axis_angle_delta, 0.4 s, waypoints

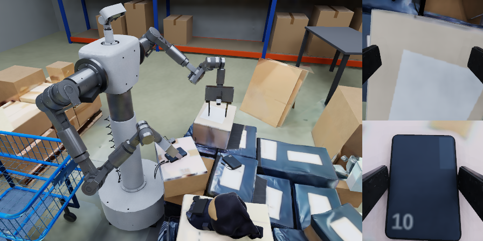R 381 -95 276, 33 47 -82, 83 -56 1, 73. L 536 220 375, 5 -20 -98, -98 -21 0, 94. Camera 744 -1008 1167, -28 78 -56, 94 34 0

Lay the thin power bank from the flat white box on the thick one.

right position: 2.3 1.1 5.7; rotation: -0.72 -0.15 -0.67 0.6; gripper: 5.5
left position: 0.0 0.0 0.0
